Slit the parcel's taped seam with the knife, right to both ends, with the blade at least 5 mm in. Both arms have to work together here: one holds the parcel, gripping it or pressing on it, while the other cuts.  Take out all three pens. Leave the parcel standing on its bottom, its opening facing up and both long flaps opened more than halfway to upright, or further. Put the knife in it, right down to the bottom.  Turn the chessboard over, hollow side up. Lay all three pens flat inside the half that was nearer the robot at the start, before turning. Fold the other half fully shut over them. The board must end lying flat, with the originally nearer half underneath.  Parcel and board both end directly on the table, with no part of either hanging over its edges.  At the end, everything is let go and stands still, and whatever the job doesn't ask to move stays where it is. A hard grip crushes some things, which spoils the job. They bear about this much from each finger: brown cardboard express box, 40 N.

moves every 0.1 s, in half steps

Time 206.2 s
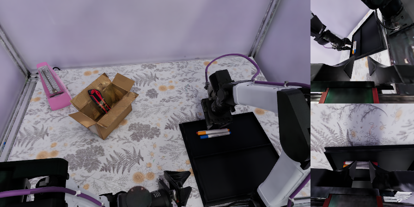C550 R555673367498594533599498511044 L523655306591519537509577436044

R503488462
R504486458
R504486460
R504482460
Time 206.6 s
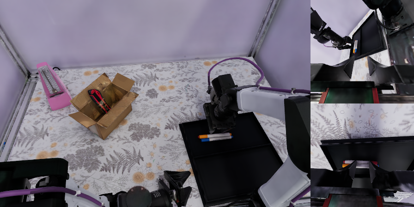C550 R556673362498594533599498510044 L523655306591519537509577436044

R504480458
R501480470
R505460468506500501500
R511442467508498501500
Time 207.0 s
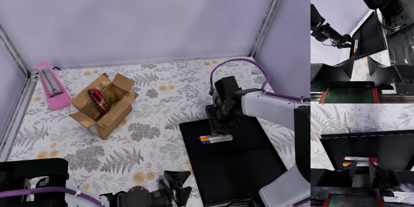C550 R557670358498594535599499510044 L523655306591519537509577436044

R511448471506498501500
R506462478
R504488482
R503500484492498499500
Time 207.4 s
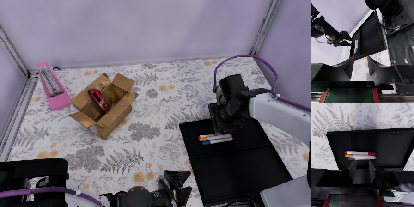C550 R557664356497592539599499511044 L523655306591519537509577436044

R501498488
R501498492
R501496494
R500496500
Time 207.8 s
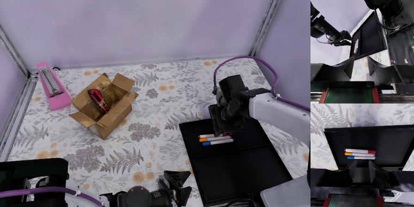C550 R558664354497593536599498512044 L523655306591519537509577436044

R500494502
R499494506
R497494506
R497494508
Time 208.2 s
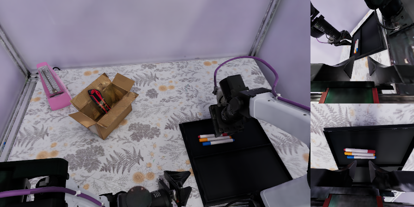C550 R558664354498593536599498511044 L523655306591519537509577436044

R497496506
R498498504
hold
hold
hold
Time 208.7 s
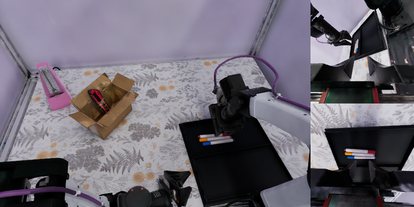C550 R558664354497593537599498511044 L523655306591519537509577436044

R524500484504500500488
R549498468506500501488
R571498450508498501491
R556500455506496499500
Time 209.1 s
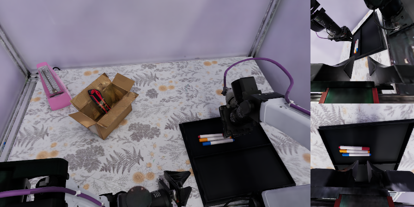C550 R565662351498591540600499508032 L523655306591519537509577436044

R550504452504492498500
R551510446502490500500
R568514434500492500500
R551512444500492500500
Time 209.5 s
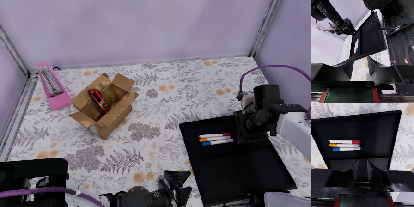C550 R576661345499589545600498507032 L523655306591519537509577436044

R545510446500488500500
R545514442498486502500
R561518429498488502500
R541516441498488502500
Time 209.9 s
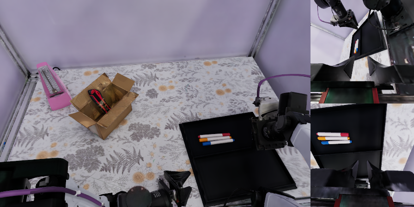C550 R587660339500588547600497506032 L523655306591519537509577436044

R535516443498482504500
R533516443497480506500
R550516434499484506500
R531516447500484504500
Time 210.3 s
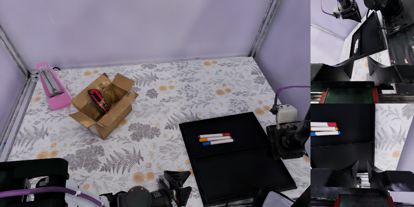C550 R597660331501588548600496505032 L523655306591519537509577436044

R525514450501480506500
R526512452503478506500
R543510444505484509500
R530506461505484507500
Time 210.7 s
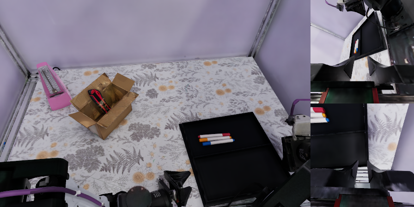C550 R604661323500587548600496506032 L523655306591519537509577436044

R522514478508480505500
R515526489510478505500
R515528491510484505500
R506534503508488505500
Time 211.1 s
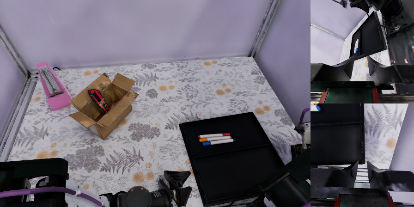C550 R610665319496587549599498511032 L523655306591519537509577436044

R495534516508488503500
R486536521508490503500
R480538518505494507500
R479528514505494507500
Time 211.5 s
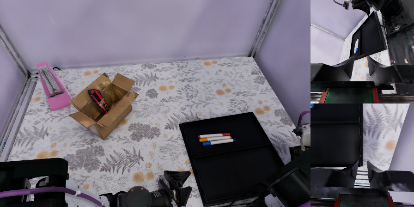C550 R612668320496586550599496514032 L523655306591519537509577436044

R481524514503496506500
R479524512503498508500
R475530512503498510500
R473534510501500510500
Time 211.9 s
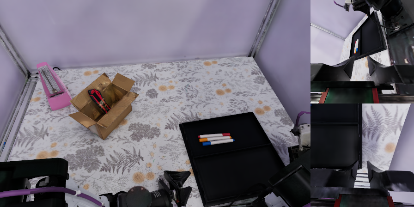C550 R612670321497586551599495515032 L523655306591519537509577436044

R475530508501500510500
R475522508501500510500
R480516504501500510500
R478514502501500510500
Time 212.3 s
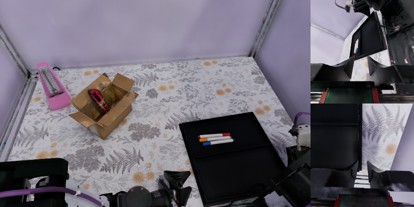C550 R612671322497586551599495515032 L523655306591519537509577436044

R476514500501500510500
R476514502501500510500
R476512502501500508500
R482508502501500506500
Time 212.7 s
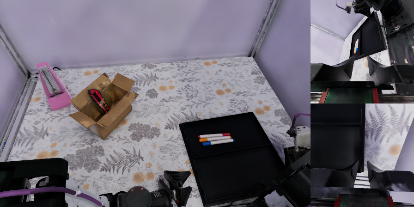C550 R610673322495586551599497515032 L523655306591519537509577436044

R490502501
hold
hold
hold
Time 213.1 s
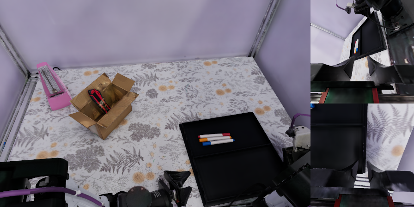C550 R609673322493585551599499515032 L523655306591519537509577436044

hold
R502498500500500500492 L500500500500500500514
R502500500500500500492 L502500502500500500514
R502500500500500500484 L504500502500500500511
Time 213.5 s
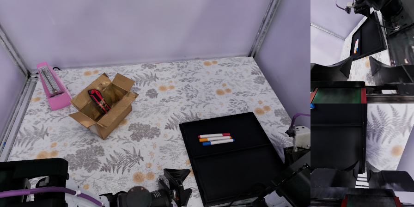C550 R609673323493585552599499515024 L523655306591519537509577436057

R502500500500500500484 L506502501
R502500500500500500486 L508500501
R500500500500500500490 L510500501
R502486500484500497492 L512498503
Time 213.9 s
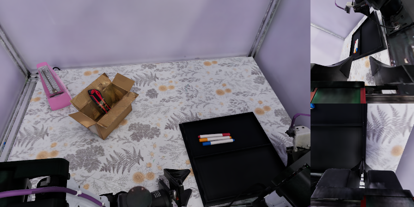C550 R609673323493585552599499515005 L523655306591520537509577436058

R502472502468500495495 L514498503
R502458502455500492500 L512500503
R504450498445502489500 L512500501
R505448494441506489500 L512498501
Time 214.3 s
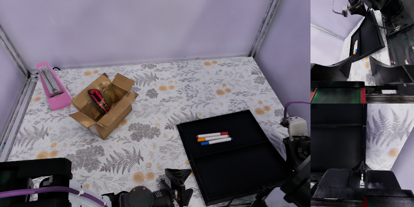C550 R608669326494592539598498519003 L524655306591520537509577436058

R505450490439508488497 L512498501
R503450490439510488497 L512500503
R501450488439512488497 L512500503
R501448492437512486497 L512498503
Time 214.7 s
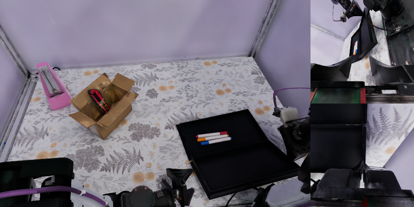C550 R608663329499599510598498521003 L525655307591519537510577436058

R499446494437512486497 L512498501
R501458486453512488497 L533504511
R502468476469512491497 L553510517
R501478468481512492497 L551510519
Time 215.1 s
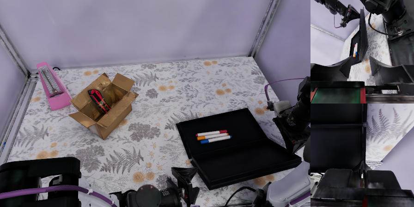C550 R608660332503600494598498520003 L530655308591518537511577437058

R501480470484510495497 L547512514
R502482474486508495497 L537512515
R502482474486506495497 L537510517
R504484480488504495497 L532512519
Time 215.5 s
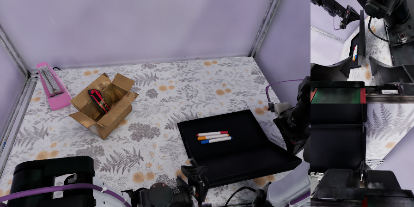C550 R607659330503599490599498516003 L536656309592517536511577437058

R505486486492502497497 L521512516
R505490494 L519510514
R504496498 L517510512
L521510514
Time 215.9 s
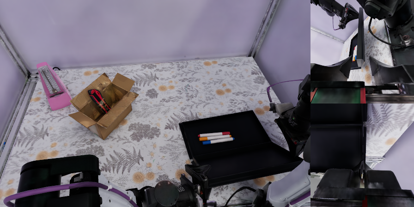C550 R608658329505599487599497515003 L539656310592518536510577437058

L521510514
L519512516
L515508513
L509508511
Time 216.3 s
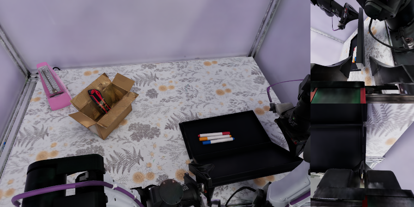C550 R608658329505599487599497515003 L541657311591518536510577436058

L505508509
L503508508
L503508508
L503506508
L501506506
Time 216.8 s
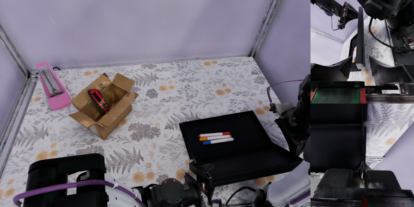C550 R608658329505599487599497515003 L542657311591519536510576436058

L500504504
hold
hold
hold
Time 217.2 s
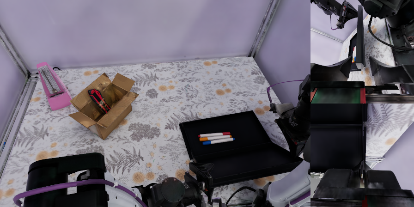C550 R608658329505599487599497516003 L542658312591520536509576436058

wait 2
L500498500502500498492
L500498500500500498492
L500498500500500498484
L500494500500500498484
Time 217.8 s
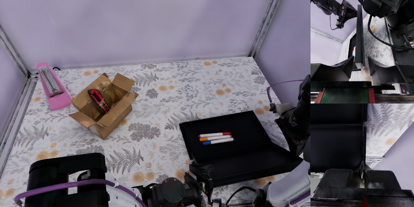C550 R608658329505599487599497516003 L541658312591520536509577436044

L502494500500500498484
L502494500500500498484
L500494500500500498484
L500494500500500498484
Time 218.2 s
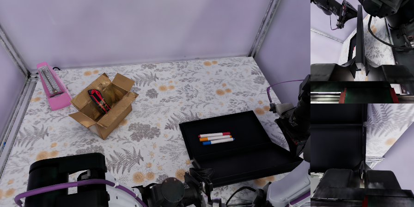C550 R608658329505599487599497516003 L542658312591520536509577436024

L500496500500500498485
L500498498498500498487
L500498498498500498492
R498500500500500500527 L500498498498500498492
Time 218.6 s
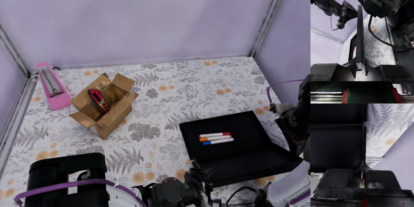C550 R608658329505599487599497517004 L542658312591519536509578437021

R498500500500500500527 L500498500498500498492
R498500500500500500524
R501500506
R503502508
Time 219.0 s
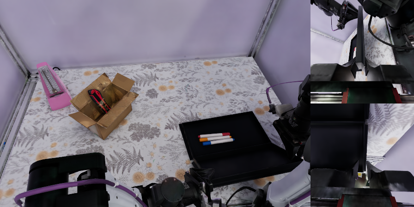C550 R608657328504599485598499517029 L542658312591519536508578438021

R503502508
R503502508
R501472508
R501442506
R502430504
R496418496506506501500
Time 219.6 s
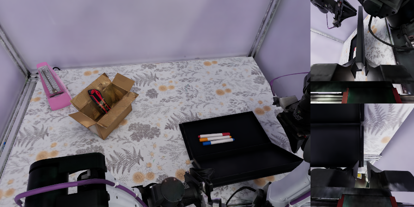C550 R610650331506599489598495517029 L542658312591519536509577437021

R491414487510512503500
R487424485512512505500
R491424487520518506500 L500494502490500499490
R491428489528524506500 L499490506484500499490
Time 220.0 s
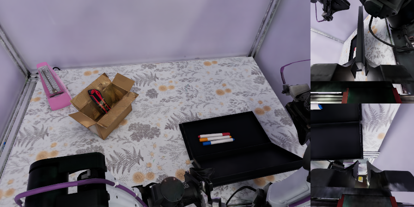C550 R610638331507600498599494513029 L542657312591518536510577437021

R492424495534528507500 L497480516468500495490
R492420501539528508500 L496470524456502494490
R491418505541528508500 L495468532446502495490
R491420507543528510500 L495468534442502497490
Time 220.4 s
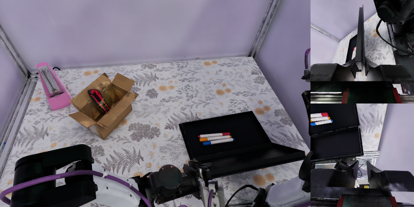C550 R611625331507598517600493499029 L541653316593520532513563424021

R490448505531520509500 L495474536442502497490
R490472503519514510500 L493476535442504499490
R488494503507506509500 L493482534444504499490
R492502503503506508500 L491484533444506499490
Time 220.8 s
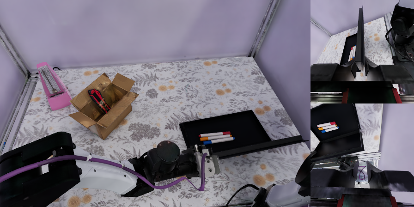C550 R610620331506596526600496493029 L541649323594522527517538409021

R496502504502504504500 L489488533446506501490
R498502504502504504500 L489492533446506501490
L487496533446506501490
L487498533448508501490
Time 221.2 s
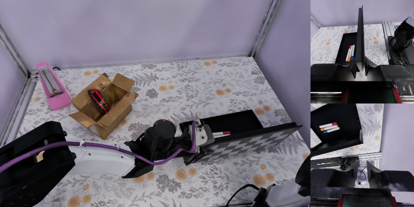C550 R609620331505596526600497492029 L539647330595524520518511402021

L489502535448508501490
L493504537448508499490
L495506538448506499490
L497508538450506498490
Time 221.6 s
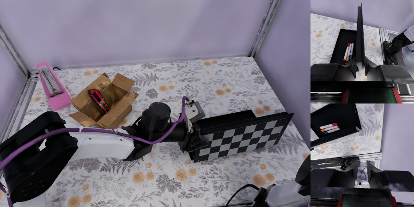C550 R609620331504596526600498491029 L538646337596525512517483403021

L497512536450506498490
L495516538450506498490
L495518538450508498490
L495522536448508497490
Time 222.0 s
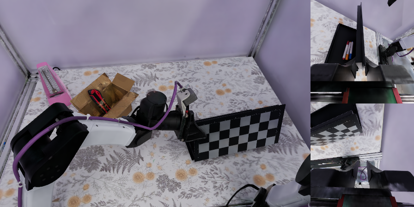C550 R609620331504596526600498491029 L537648344597523505515457411020

L495524536448506497490
L495526534448506497490
L498520520464504499490
L499522516466504499490
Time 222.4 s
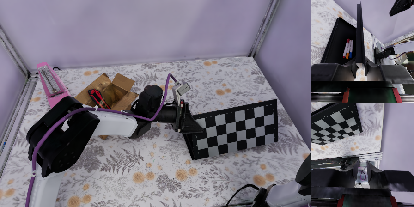C550 R609620331504596526600498491029 L536651349598519499512437423020

L499520512470504499490
L499522516470504499490
L499516510478506502490
L501514508482504502490
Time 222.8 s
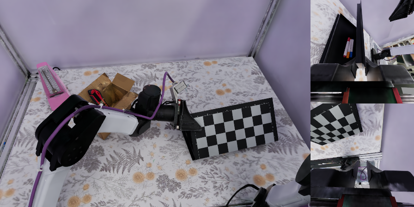C550 R609620331504596526600498491029 L536653352599516497510426433020

L501514506484504503490
L501518508482504500490
L499520508480506500490
L499520508480506500490
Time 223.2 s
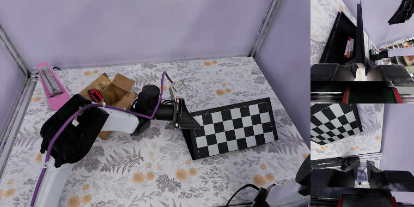C550 R609620331504596526600498491029 L535655354599514495509420441020

L502516504486504503490
L502512498492504503490
L502508496498504504490
L503508494500504504490
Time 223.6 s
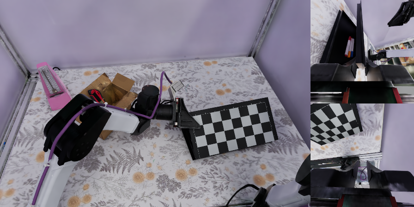C550 R609620331504596526600498491029 L535656354599513495508417445020

L502506496502504504490
L503506494502504504490
L502506496502504504490
L502506496502504504490
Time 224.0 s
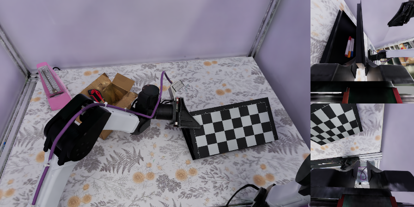C550 R609620331504596526600498491029 L535656355599514494508417445020

L501508494
L501508494
L499510494
L498508496
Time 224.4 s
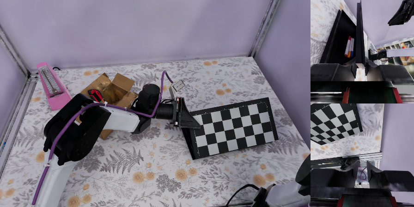C550 R609620331504596526600498491029 L535656354599514493508418443020

L498508498
L498506498
L500506498
L500506498
L500504500
L498504500
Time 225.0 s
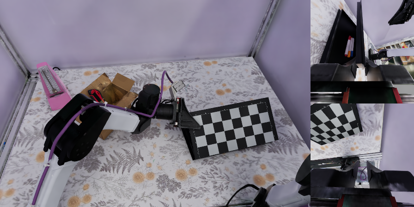C550 R609620331504596526600498491029 L535656354599515493508418443020

L498504502
hold
hold
L498506502493486505527
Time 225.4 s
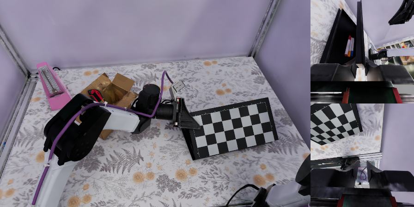C550 R609620331504596526600498491029 L535657354599515493509417444022

L495508506487472509527
L493506511485460511523
L495490514489454509500
L500460518498452504500
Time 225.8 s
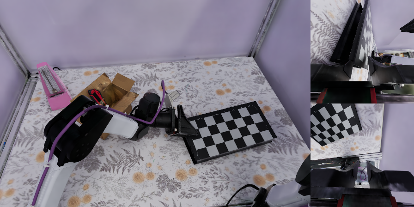C550 R609620331504596526600498491029 L532667353596528506528412461046

L504434524504450500500
L502436526504450500500
L501438530502448500500
L499444532500452502500
